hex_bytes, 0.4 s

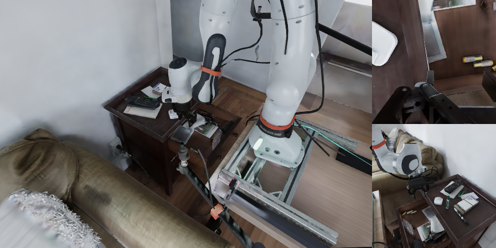R -2 779 749, 8 99 6, 71 -1 -70, 67. Camera 1090, 0 73 69, 100 0 0

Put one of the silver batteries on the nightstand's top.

72A9B9A6385B74B5593DD
